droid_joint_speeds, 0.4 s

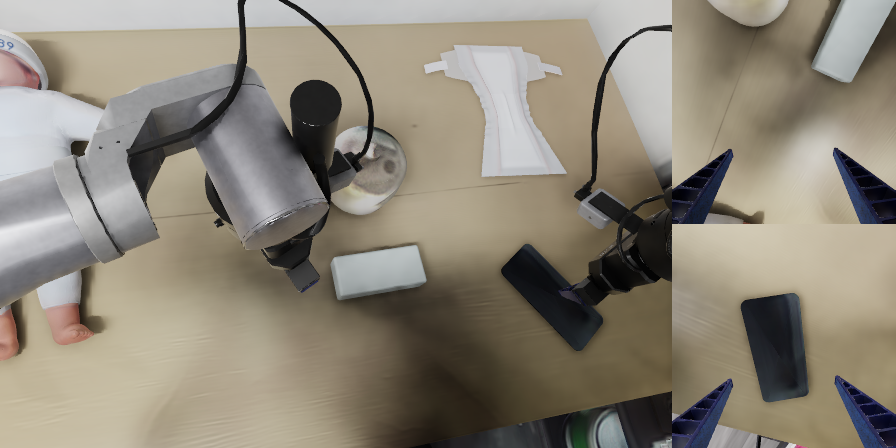R joints -16 -56 16 -122 -52 100 -83, 285 -313 108, 10 -1 -100, 53 -85 6, 103. L joints -54 66 -53 -120 70 80 83, 332 178 152, 11 -14 -98, -85 -53 -2, 102. Camera 152 199 709, 34 -18 -93, -7 -98 16

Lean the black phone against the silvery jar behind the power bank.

[-0.31, -0.04, 0.49, 0.40, -0.07, -0.06, -0.07, 0.00, 0.26, 0.41, 0.18, -0.03, 0.16, -0.29, 0.12, 0.00]
